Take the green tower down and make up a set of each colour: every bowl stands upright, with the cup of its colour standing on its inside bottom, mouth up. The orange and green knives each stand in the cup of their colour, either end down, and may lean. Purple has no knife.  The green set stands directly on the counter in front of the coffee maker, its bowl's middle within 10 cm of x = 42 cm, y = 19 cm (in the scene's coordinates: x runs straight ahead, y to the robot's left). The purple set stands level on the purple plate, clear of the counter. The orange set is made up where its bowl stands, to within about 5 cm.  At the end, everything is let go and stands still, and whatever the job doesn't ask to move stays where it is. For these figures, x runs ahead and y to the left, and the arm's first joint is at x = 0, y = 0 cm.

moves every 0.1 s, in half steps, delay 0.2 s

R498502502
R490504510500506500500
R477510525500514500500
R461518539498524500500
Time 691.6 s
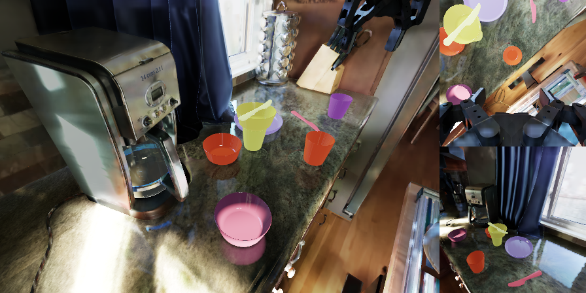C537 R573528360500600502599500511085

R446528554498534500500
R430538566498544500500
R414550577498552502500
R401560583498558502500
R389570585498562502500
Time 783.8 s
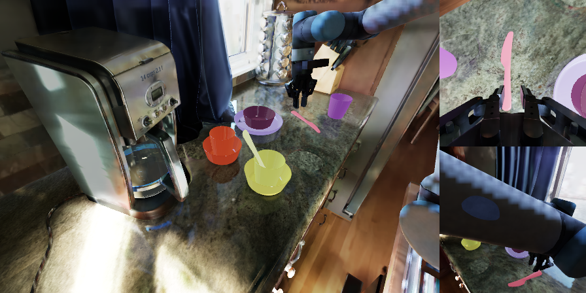C537 R580594440508597477407499464027

R504506502
R502504500
hold
hold
hold
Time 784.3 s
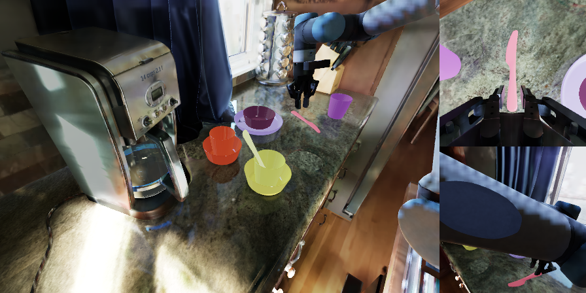C537 R582595441509597476406499465027

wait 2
R500510500
R500522500
R500532500
R500540500
R500534498
R500532498
R500532498
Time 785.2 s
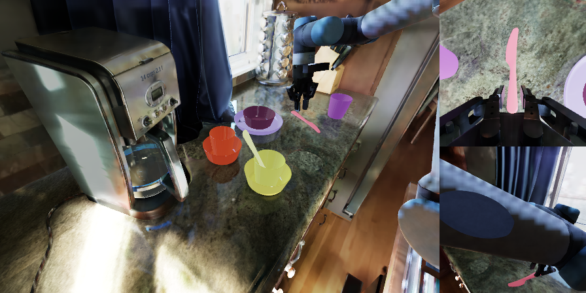C537 R582598442509597476406500465027

R500528498
R500526498
R500522498
R500518498
R500512498
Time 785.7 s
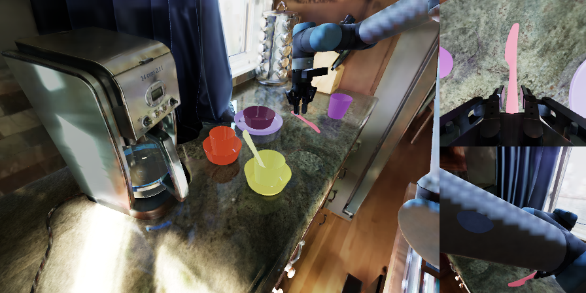C537 R582602442509597476406500465027

R500510498
R500506498
R500506498
R500504498
hold
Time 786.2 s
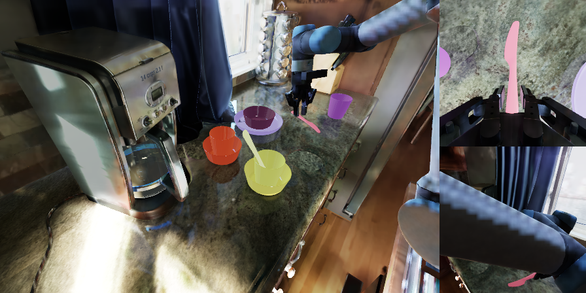C537 R582604442509597476406500465027

R500502500500500500473
R500502500500500500473
R500500500500500500473
hold
R500500500500500500482
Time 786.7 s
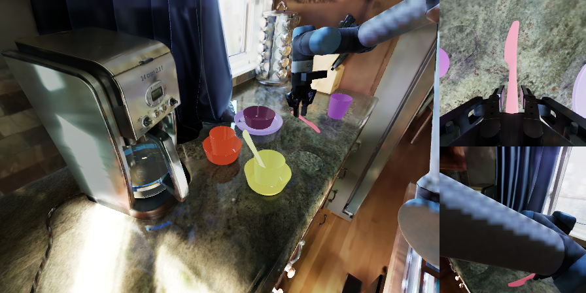C537 R582605441509597476406500465022

R500500500500500500483
R500494500500500500483
R500490500500500500483
R500482500
R500474500
R500466502
R500460502
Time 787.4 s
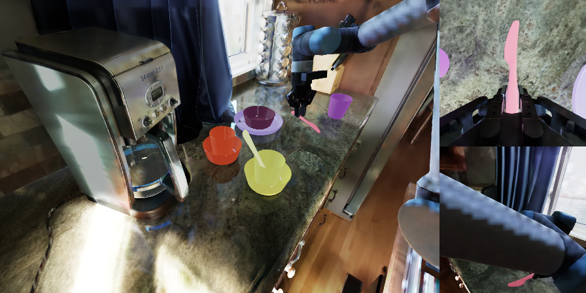C537 R582605441509597475406499465017

R500456502
R500456502
R500462504
R500470504
R500478504
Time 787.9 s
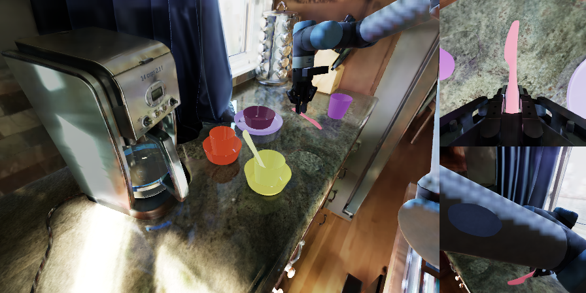C537 R582601441509596475406499465017

R500484504
R500486504
R500490504
R500492502
R500496502
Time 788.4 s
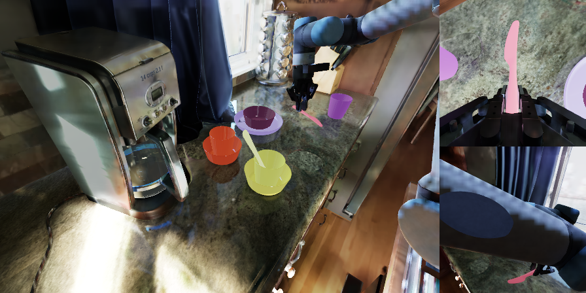C537 R582598441509596475406499465017

hold
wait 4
R482498497502496504490
R434480490510484516490
R363454474521468533490
R280416449536446555490
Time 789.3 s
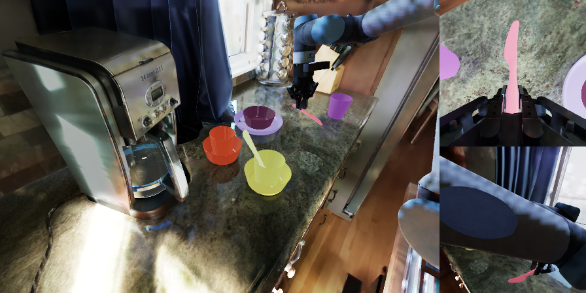C537 R581597441508597476406499465017

R302424452532450549490
R249390422542432563490
R308414432532448549490
R259376391542428563490
R313400410534444549490
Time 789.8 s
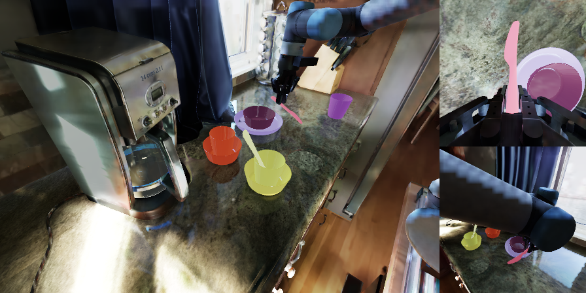C537 R555586436489599491419486444017

R270360361544424563490
R324388383536440549490
R293350332546424561490
R344384363535440547490
R328354317542426557490
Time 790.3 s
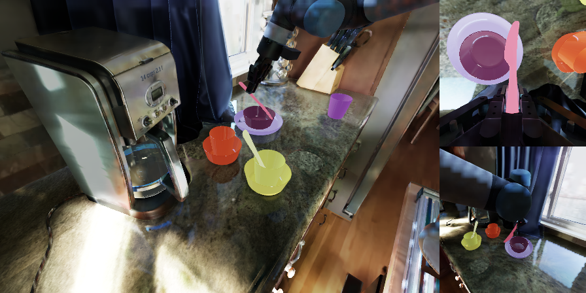C537 R524569421462593502447480417017

R374388356531444543490
R371370324538436551490
R384370317538436549490
R405386335533444543490
R434418374525458531490
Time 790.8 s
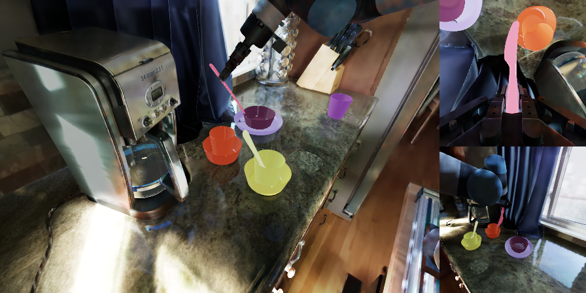C537 R501550399439579503482489402017

R459450417515474520490
R479474453508486512490
R489490474502492506490
R494496484
R496500490
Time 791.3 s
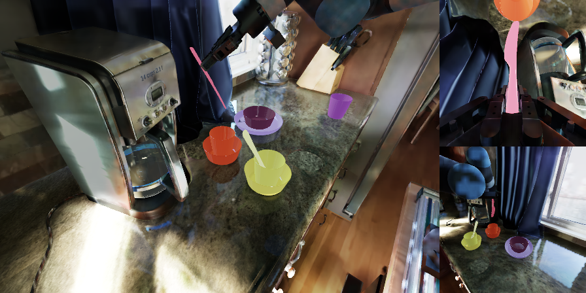C537 R492537382427568498502500400017

R498502492
R500502494
hold
hold
hold
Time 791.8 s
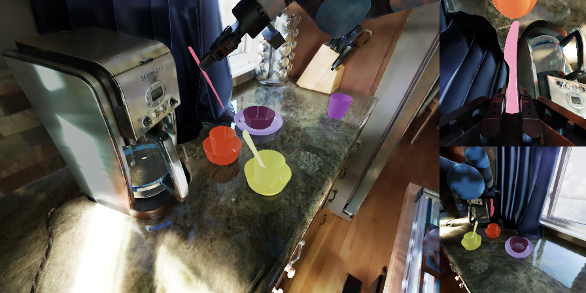C537 R491537380426567497504500400017

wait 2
R498512502
R498524502
R498534502
R498544502502502500490
R498548502
R498552502
R500552502
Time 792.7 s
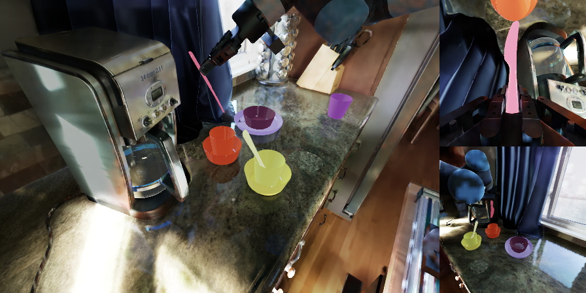C537 R491540380426568497504500400017

R500554502
R500554502
R502554502
R502552502
R502552502
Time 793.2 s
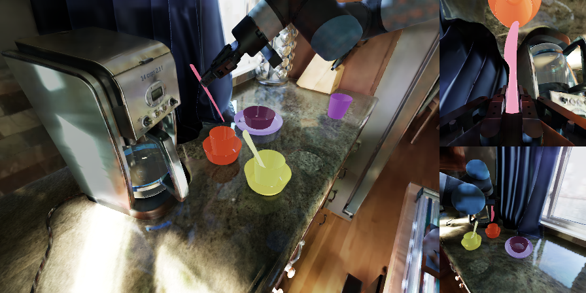C537 R491547380426568498503501400017

R504552502
R504552504
R504552504
R504552504
R504552504
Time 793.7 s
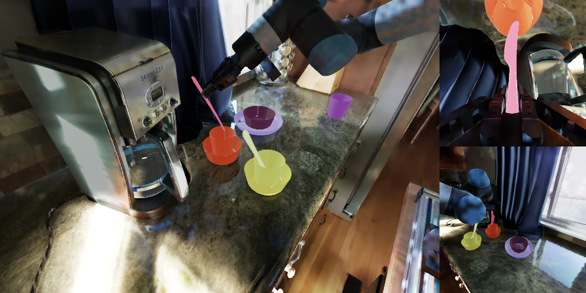C537 R491555380426568498504501400017

R506552506
R506554506
R506554506
R506552506
R506552506
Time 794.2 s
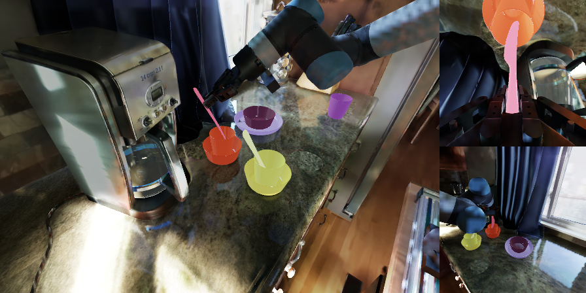C537 R492562380426568498504501400017

R506552506
R506552506
R506550506
R504548504
R504542504
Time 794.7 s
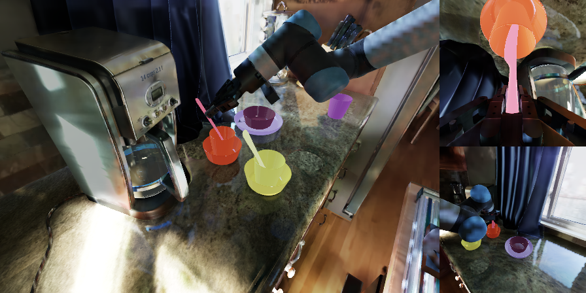C537 R493569380426568498504501400017

R504536504
R504528504
R504522506
R502518506500502500519
R502514506500502500519
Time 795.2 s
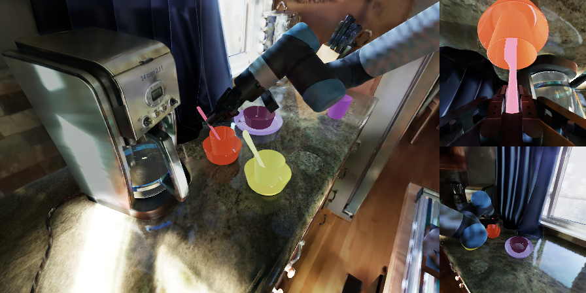C537 R493575380426568498504501400017

R502510506500502500519
R502508504500502500519
R502502504500502500517
R502494504
R500484504
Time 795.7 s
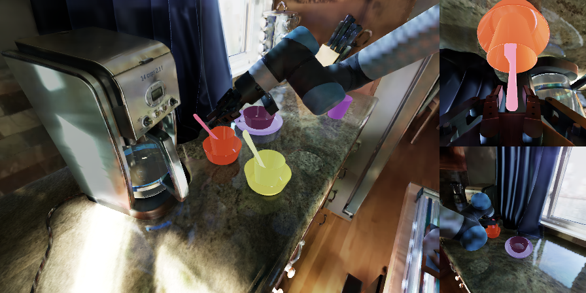C537 R493576380426568498503501400034

R500472504
R500464502
R500456502
R500452502500500500540
R500450504500500500540
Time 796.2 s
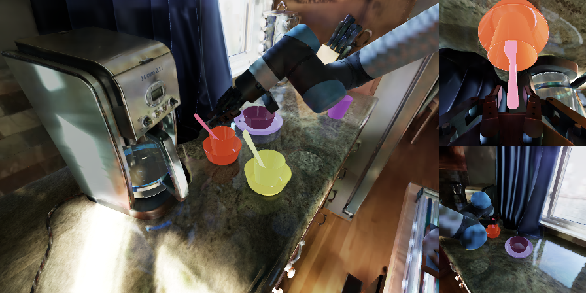C537 R494575380426568499503501400036

R500460504500500500540
R500470504500500500540
R500478502500500502540
R498486502502500502526
R498488502502500502512
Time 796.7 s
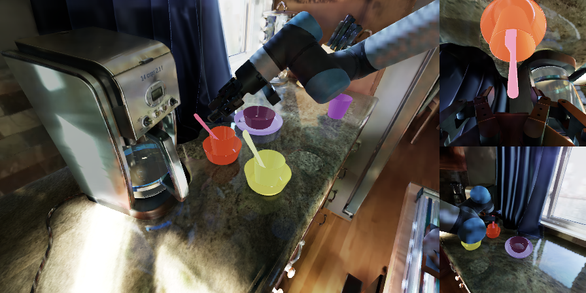C537 R494569380427568498502500400066

R498490502502500502509
R500492502
R500492502
R500496502
hold
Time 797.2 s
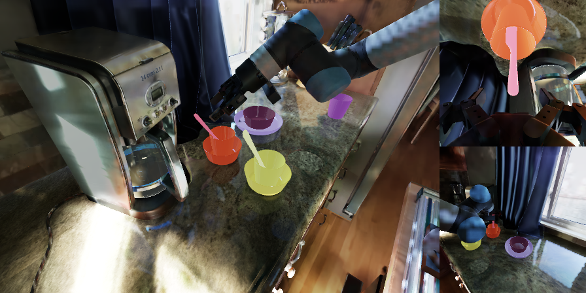C537 R494568380426568499502501400085

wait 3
R513506520500504496500
R548518573500516486500
R609536647501534470500
R689554722499552454500
R672548695499546458500
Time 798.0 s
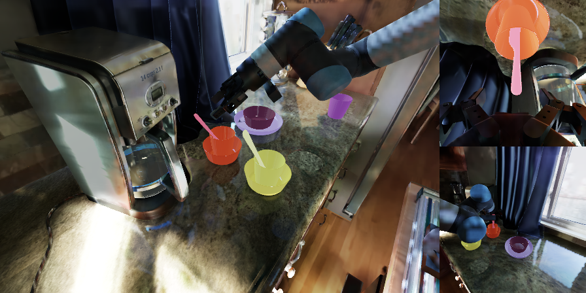C537 R494568382426568500501501400085

R637536646499536468500
R695542668497544458500
R780548696492558444500
R751542666492550450500
R700530622493538462500
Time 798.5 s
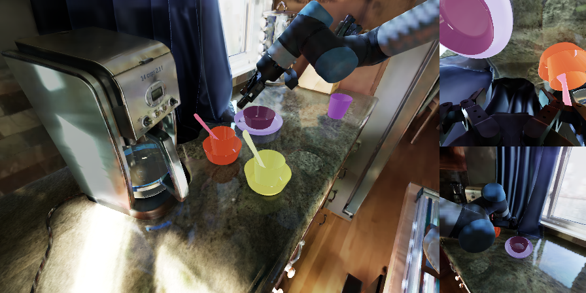C537 R519575411444581515478503402085

R760530620487546454500
R699520584489534464500
R787522593482546451500
R730514567485536462500
R792510559479544453500
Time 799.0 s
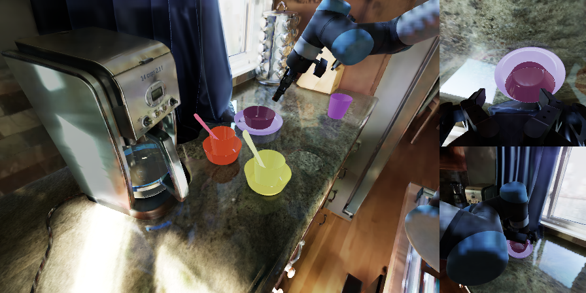C537 R552579431467592522458507409085

R725506539483534465500
R759502526479536461500
R754496510477534461500
R722494501479530467500
R662494495483522475500
